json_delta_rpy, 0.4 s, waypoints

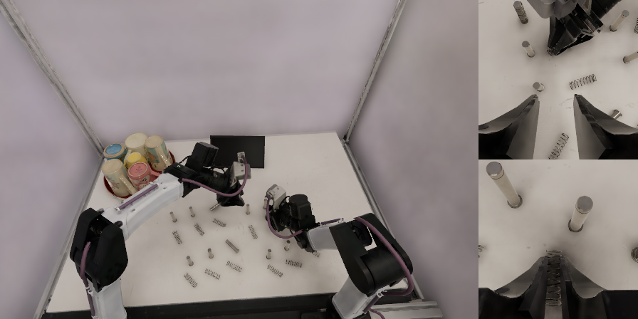R 348 -155 19, 67 54 -50, 63 -78 0, 14. L 344 -57 163, -1 -83 -56, -100 -1 2, 36. Camera -105 -46 859, 66 -1 -75, -5 -100 -3

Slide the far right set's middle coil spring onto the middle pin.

{"right": {"position": {"x": -15.9, "y": -1.0, "z": 18.8}, "rotation": {"roll": 0.0, "pitch": 2.0, "yaw": -1.4}, "grip": 0.00}, "left": {"position": {"x": -0.2, "y": -0.1, "z": 0.1}, "rotation": {"roll": 0.0, "pitch": 0.0, "yaw": -0.1}}}
